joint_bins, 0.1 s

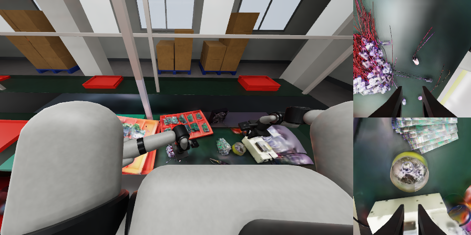R joints -33 92 -50 -115 -2 8 -56, 389 -373 173, 0 10 -100, 100 2 0, 13. L joints -22 32 -66 -120 25 89 0, 315 37 77, 2 -2 -100, -94 -35 -1, 20. Torso joints 660. Base. Camera 63 61 669, 70 -1 -72, 0 -100 1

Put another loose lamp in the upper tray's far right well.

128 128 128 128 128 128 128 41 131 127 128 134 125 123 128 59 128 128 128 128
